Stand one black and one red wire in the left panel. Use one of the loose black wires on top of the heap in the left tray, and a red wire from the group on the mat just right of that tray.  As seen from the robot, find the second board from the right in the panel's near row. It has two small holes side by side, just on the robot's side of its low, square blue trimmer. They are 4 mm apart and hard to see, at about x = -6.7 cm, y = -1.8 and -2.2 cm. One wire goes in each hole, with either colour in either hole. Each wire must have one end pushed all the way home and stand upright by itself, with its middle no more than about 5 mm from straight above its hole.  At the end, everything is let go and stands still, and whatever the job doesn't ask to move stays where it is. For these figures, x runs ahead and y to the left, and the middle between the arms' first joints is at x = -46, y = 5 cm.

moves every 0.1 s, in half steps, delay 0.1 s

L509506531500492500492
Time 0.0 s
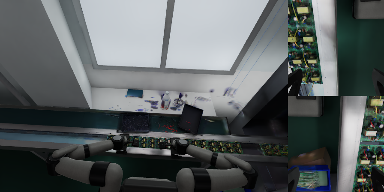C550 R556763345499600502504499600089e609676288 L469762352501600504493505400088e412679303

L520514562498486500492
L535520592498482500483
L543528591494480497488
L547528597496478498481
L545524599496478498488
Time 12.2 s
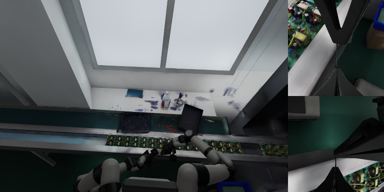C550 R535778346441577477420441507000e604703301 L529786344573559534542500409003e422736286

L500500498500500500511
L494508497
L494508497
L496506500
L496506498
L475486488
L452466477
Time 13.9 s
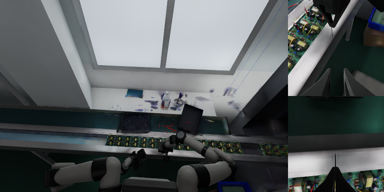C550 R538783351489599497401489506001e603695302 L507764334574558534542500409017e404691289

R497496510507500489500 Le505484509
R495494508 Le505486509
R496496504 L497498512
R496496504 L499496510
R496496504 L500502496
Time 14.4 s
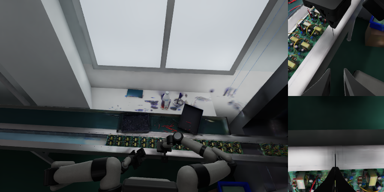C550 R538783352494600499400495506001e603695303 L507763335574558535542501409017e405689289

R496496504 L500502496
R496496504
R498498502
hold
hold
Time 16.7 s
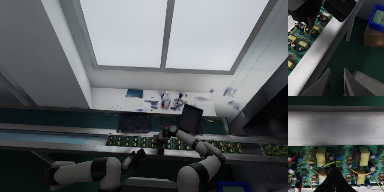C550 R532785366495600500400495506001e594701312 L507763334574558534542500409017e405689289

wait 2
R498500502
R498500504
R496500504
R498502504
R500504504
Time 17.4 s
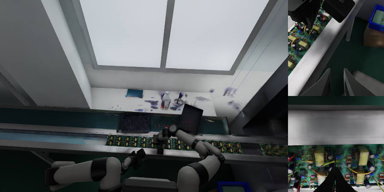C550 R532785367494600500400494506001e594702312 L507763334574558534542500409017e405689289

R500506504
R500504502
R498504502
R498504502
R500500500
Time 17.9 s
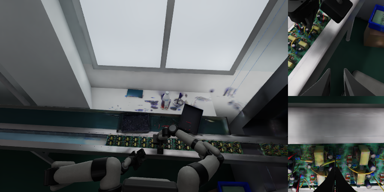C550 R532786367495600500400495505001e593702313 L507763334574558534542500409017e405689289

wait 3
R500496500
R500490500
R500486500
R500486500
R505484490
R510486479
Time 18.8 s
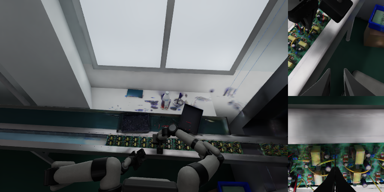C550 R531784366493600500400493505001e594701313 L507763334574558534542500409017e405689289

R510494485
R509502495
R503506506
R501508510
R501508510
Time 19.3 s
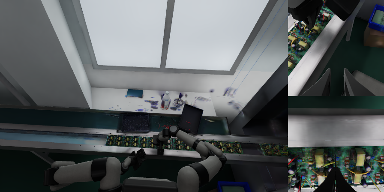C550 R532784365494600500400494506001e595700312 L507763334574558534542500409017e405689289

R497508508
R499504506
hold
hold
hold
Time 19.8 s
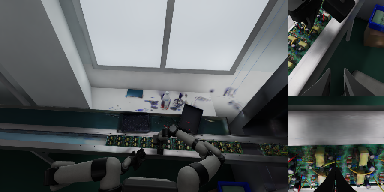C550 R532785366494600500400494506001e594701312 L507763334574558534542500409017e405689289

R500500502
R500502504
R500504502
hold
R500504500
R500504500
R500504500
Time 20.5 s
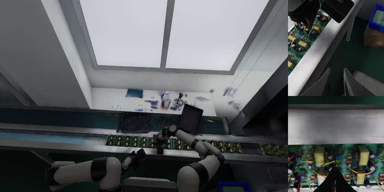C550 R532785367495600500400495506001e594702313 L507763334574558534542500409017e405689289

R500504500
R500504500
R498504500
R498506500
R500500500
hold
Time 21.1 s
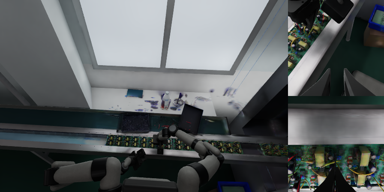C550 R532786367495600500400495505001e594702313 L507763334574558534542500409017e405689289

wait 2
R500496500
R500490500
R500486500
R500486500
R503486492
R504486482
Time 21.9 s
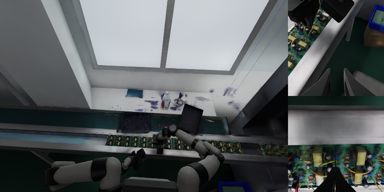C550 R531784366493600500400493505001e594701313 L507763334574558534542500409017e405689289

R505494488
R507502495
R504506502
R501510508
R503510510
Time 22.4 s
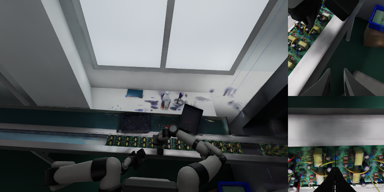C550 R532784365494600500400494506001e595700312 L507763334574558534542500409017e405689289

R497508508
R498504504
hold
hold
hold
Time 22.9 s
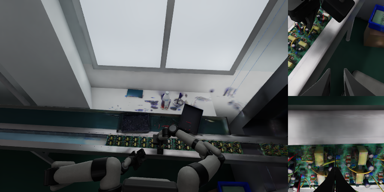C550 R532785366494600500400494506001e594701313 L507763334574558534542500409017e405689289

R500502502
R500504502
R500504502
R500504500
hold
R498504500
